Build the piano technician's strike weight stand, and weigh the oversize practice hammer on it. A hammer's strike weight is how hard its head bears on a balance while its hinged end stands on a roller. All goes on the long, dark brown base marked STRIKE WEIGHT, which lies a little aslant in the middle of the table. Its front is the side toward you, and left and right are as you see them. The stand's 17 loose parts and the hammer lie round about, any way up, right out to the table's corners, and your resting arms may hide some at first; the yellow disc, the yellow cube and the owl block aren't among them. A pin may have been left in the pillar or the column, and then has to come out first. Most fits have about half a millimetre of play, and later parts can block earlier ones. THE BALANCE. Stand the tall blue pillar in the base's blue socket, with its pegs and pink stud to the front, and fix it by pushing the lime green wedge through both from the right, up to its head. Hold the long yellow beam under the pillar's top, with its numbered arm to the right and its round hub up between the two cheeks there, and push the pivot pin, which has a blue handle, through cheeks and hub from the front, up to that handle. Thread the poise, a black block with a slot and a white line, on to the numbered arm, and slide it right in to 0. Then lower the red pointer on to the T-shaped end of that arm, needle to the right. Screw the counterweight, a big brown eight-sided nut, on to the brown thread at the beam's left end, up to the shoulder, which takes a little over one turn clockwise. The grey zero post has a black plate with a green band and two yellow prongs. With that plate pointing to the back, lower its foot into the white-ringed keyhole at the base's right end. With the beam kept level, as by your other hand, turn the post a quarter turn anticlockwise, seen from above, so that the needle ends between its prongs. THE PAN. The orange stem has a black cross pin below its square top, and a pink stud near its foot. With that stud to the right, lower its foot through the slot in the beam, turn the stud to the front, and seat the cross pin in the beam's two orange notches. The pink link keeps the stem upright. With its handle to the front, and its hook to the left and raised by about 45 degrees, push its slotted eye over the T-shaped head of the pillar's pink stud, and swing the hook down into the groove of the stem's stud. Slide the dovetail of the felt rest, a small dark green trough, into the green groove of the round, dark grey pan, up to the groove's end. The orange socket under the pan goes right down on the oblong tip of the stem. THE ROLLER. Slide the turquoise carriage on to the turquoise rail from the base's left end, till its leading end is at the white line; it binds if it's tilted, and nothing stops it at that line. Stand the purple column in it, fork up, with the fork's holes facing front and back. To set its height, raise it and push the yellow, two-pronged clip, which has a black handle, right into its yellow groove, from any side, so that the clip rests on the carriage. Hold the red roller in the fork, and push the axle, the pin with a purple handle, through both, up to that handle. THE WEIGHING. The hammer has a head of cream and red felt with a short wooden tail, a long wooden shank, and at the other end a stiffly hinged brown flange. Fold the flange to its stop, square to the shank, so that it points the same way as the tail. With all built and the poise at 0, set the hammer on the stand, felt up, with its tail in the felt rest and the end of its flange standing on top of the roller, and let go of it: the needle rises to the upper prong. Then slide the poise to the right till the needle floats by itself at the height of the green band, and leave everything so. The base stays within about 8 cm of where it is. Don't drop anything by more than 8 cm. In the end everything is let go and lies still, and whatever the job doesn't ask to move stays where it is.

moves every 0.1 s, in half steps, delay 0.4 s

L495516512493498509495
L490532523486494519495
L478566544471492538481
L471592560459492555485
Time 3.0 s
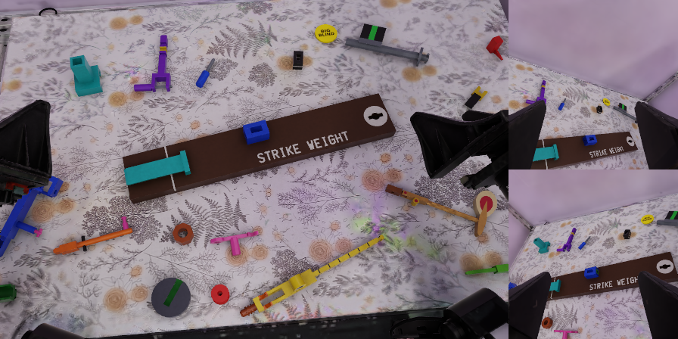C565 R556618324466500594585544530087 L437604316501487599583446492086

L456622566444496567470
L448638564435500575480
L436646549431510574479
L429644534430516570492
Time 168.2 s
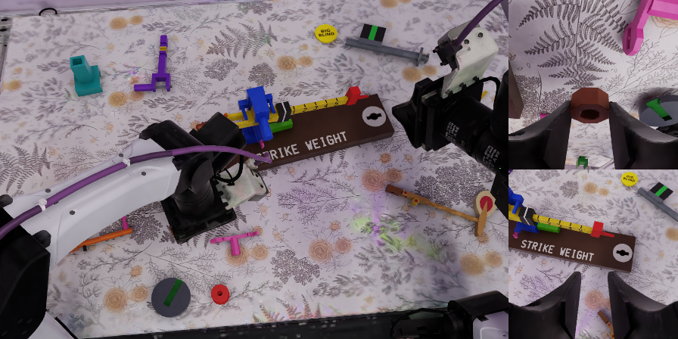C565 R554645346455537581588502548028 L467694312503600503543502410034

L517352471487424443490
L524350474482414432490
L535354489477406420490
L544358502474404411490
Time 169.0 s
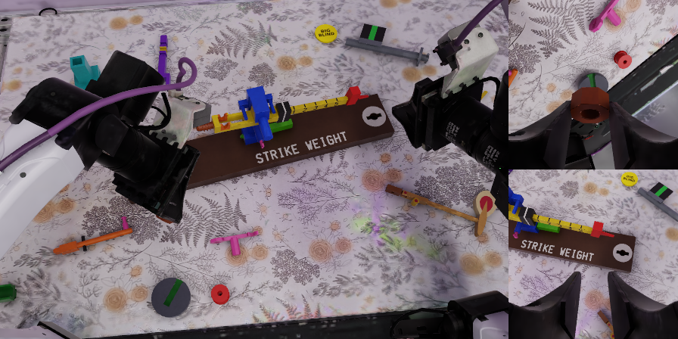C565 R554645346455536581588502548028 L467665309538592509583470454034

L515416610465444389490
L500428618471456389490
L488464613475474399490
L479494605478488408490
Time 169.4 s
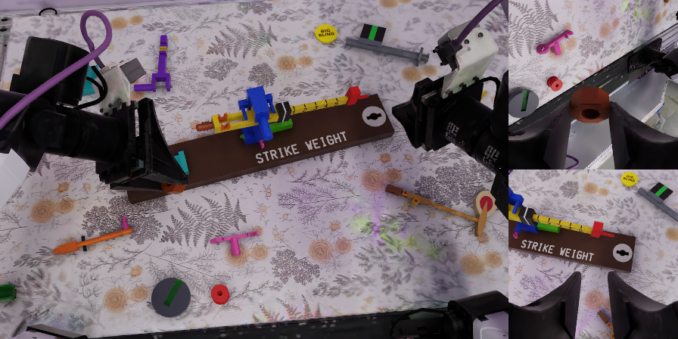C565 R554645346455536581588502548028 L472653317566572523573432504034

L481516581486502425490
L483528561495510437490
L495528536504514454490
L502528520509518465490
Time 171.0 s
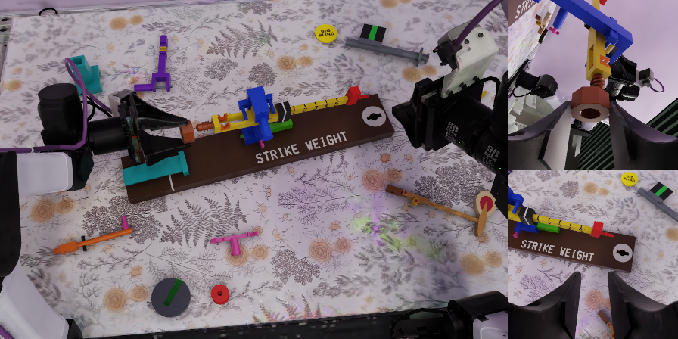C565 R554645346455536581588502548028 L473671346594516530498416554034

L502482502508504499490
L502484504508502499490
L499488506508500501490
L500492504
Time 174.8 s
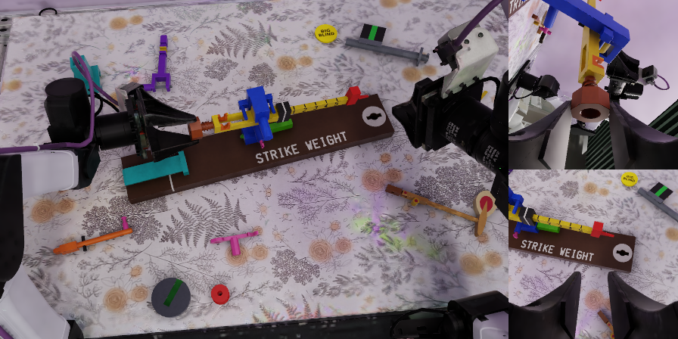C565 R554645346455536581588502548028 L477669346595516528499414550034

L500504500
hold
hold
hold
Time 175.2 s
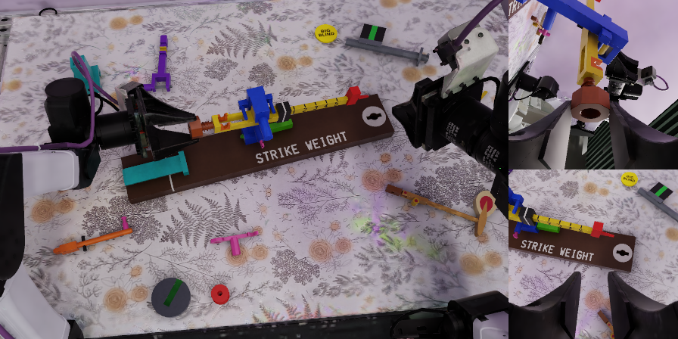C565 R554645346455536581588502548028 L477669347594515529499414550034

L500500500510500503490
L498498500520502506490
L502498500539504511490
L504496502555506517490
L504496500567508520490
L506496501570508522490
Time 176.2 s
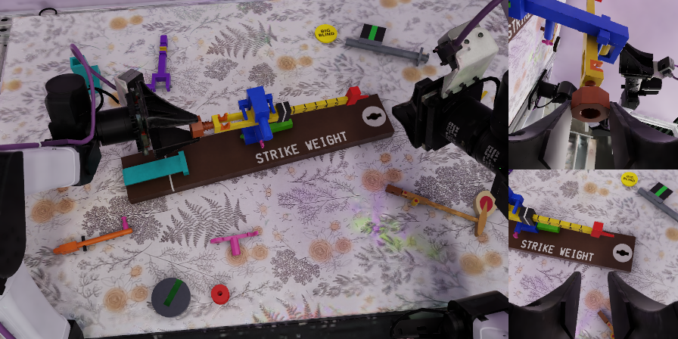C565 R554645346455536581588502548028 L477670347594514529505405530034

L506496499463494491490
L506498497445492485490
L506502499437492485490
L506504497435492482490
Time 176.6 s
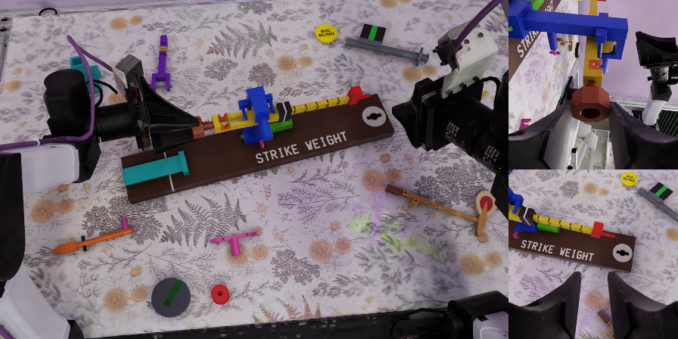C565 R554645346455536581588502548028 L477670348594514530512401508034

L506504497445492485490
L506502497453492488490
L504502496471494491490
L502502496482494496490
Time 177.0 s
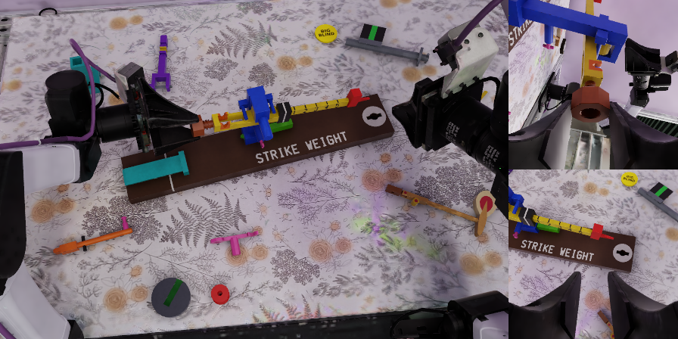C565 R554645346455536581588502548028 L477670348595514529506404529034

L502502496492496497490
L502502496
L502500496
L503500494
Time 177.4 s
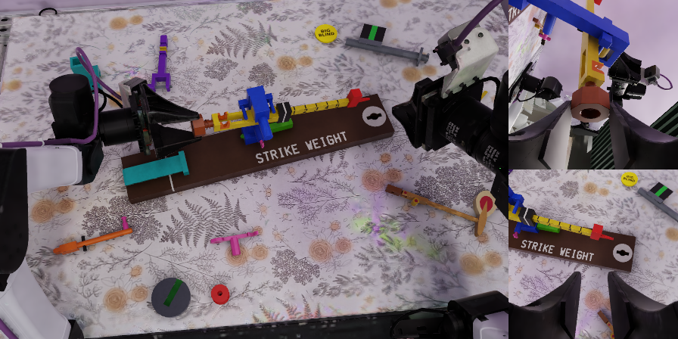C565 R554645346455536581588502548028 L478669348595515528500413549034

L502500496
hold
hold
L498500496
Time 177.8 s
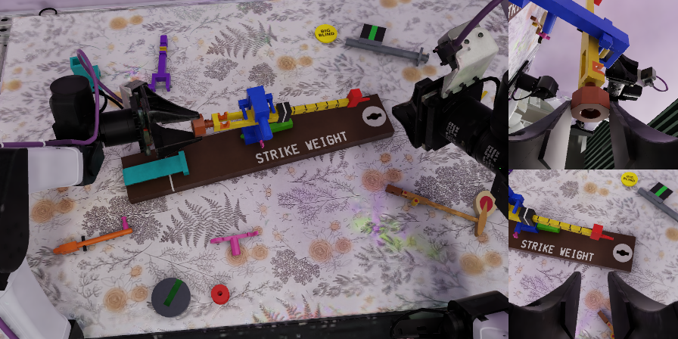C565 R554645346455536581588502548028 L478670348595515528499414551034

L498500496
L498500496
L498500496
L500500500498502502490
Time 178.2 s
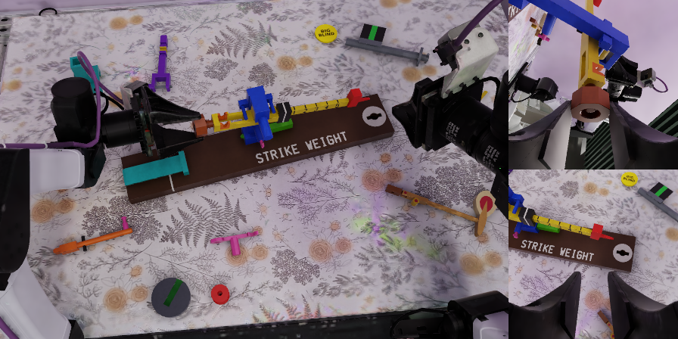C565 R554645346455536581588502548028 L478670348595515529498414551034

L502500502498504502490
L502500502506506503490
L504498504516506505490
L503496506528508506490
L503494506535508509490
L503494506541508510490
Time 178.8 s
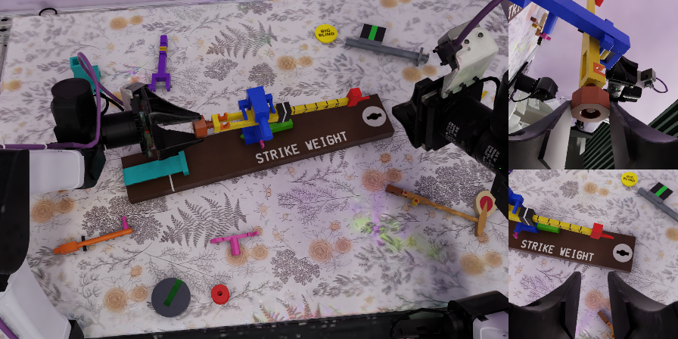C565 R554645346455536581588502548028 L478670347595515529498414551034

L504494504543508512490
L504492504545508512490
L503490506547510512490
L503490506547508512490
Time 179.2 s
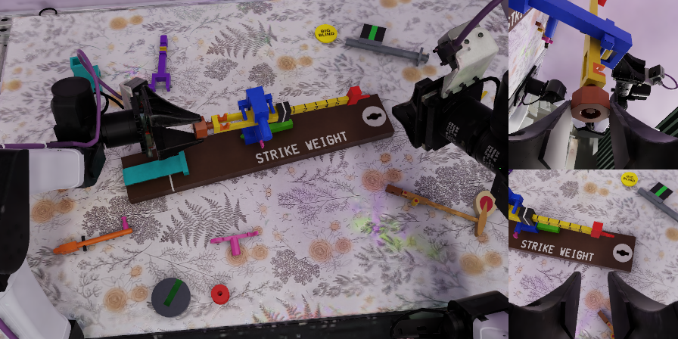C565 R554645346455536581588502548028 L478671347595515529501410543034

L503492506547508512490
L504494504547508512490
L503494506547508512490
L503494506547508512490
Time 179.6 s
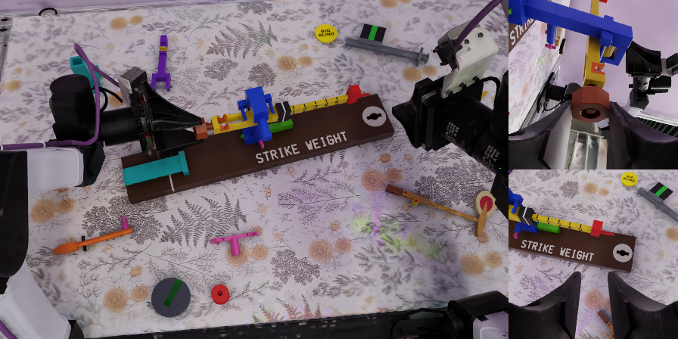C565 R554645346455536581588502548028 L478671347594514529507403525034

L503492506547508512490
L503490508549508512490
L503490508549508512490
L505490508549508512490
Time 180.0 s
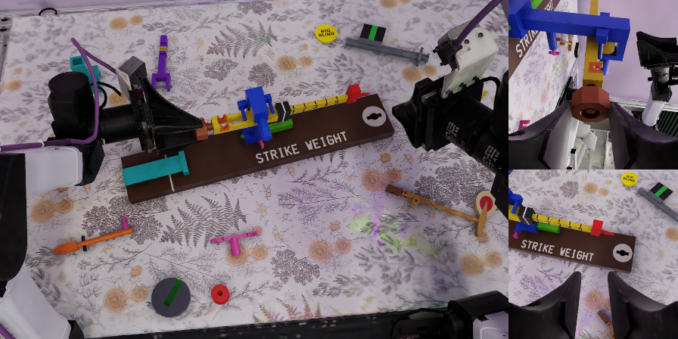C565 R554645346455536581588502548028 L478671347594514530513401506034

L505492508547506512490
L505492506549506512490
L503492506549506514490
L503494506549506514490
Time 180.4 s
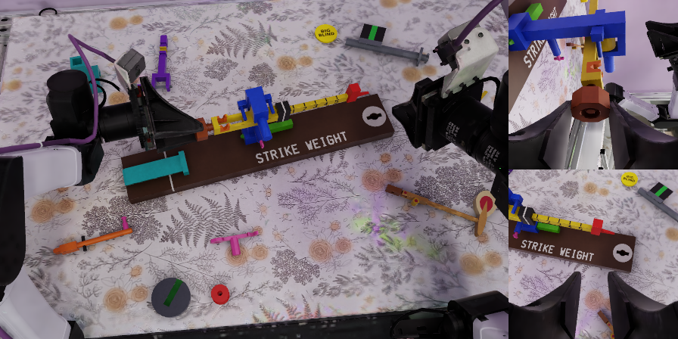C565 R554645346455536581588502548028 L478671347594513530518403486034

L503496506549506514490
L503498506547504512490
L501498506545504512490
L501498506545504514490
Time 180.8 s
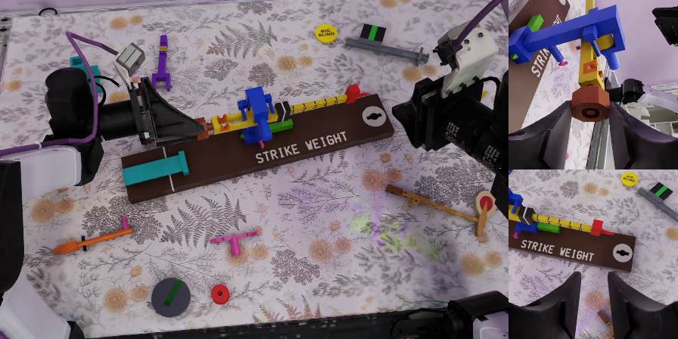C565 R554645346455536581588502548028 L479671347595511530522409466034

L502500504547504514490
L502500502547504514490
L502502502545504514490
L502502502545504514490
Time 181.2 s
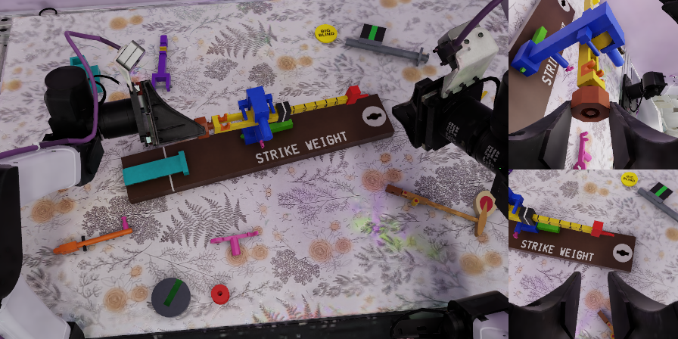C565 R554645346455536581588502548028 L479670348595510530525419448034

L502502502545502514490
L502502500543502514490
L502502500543502514490
L500502502533502511490
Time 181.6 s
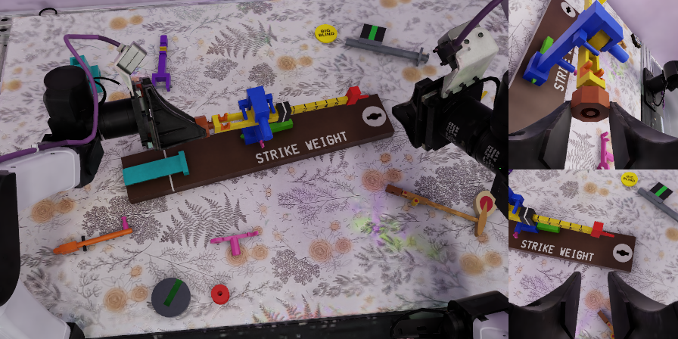C565 R554645346455536581588502548028 L479670348595509530528433431034

L500502504522502506490
L500504504512502505490
L500502502508502503490
L502502502506502503490
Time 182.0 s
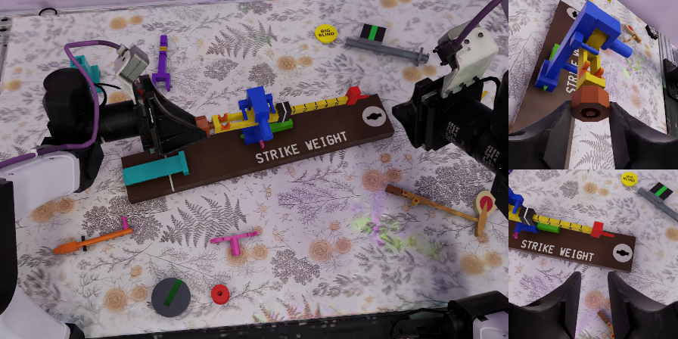C565 R554645346455536581588502548028 L479670348595509531531449420034

hold
hold
hold
hold
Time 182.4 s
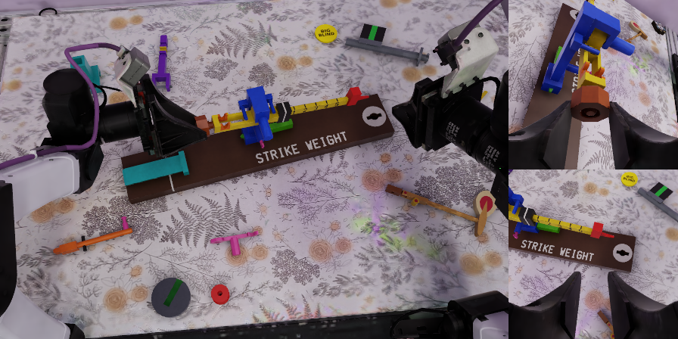C565 R554645346455536581588502548028 L479670349595509531531455417034

L502502500510502503490
L502500500520502506490
L502500498529502509490
L502500498535504511490
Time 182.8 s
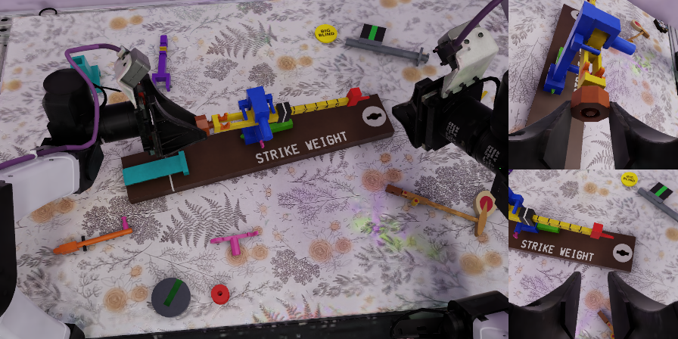C565 R554645346455536581588502548028 L479670349595509531531457415034

L502502496539504511490
L502502496541504512490
L502504496543502512490
L502502496543502512490
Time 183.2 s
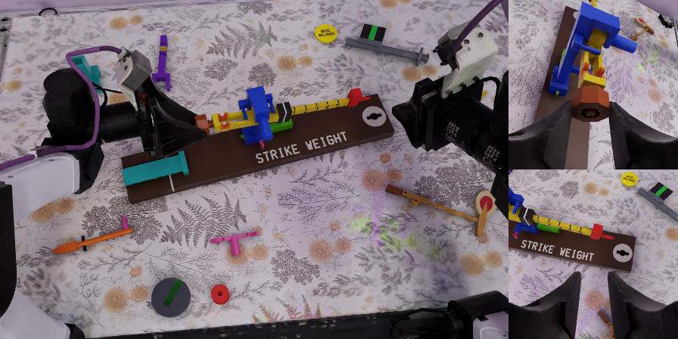C565 R554645346455536581588502548028 L479670349595508530531465412034

L502502496543502512490
L500502498543502512490
L500504500543502512490
L502504500545502512490
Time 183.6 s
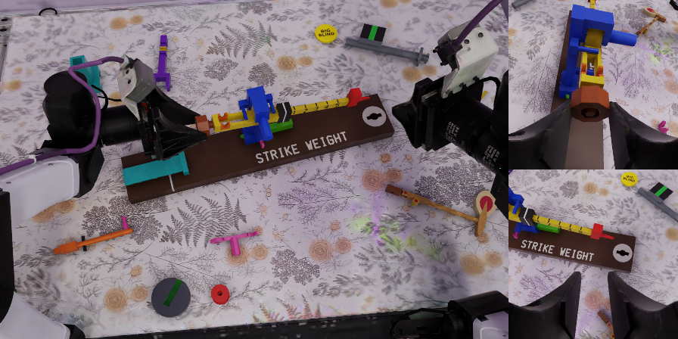C565 R554645346455536581588502548028 L479670349595508529530484406034

L502504500545502512490
L500504500545502512490
L500504500543502512490
L500504498543502512490
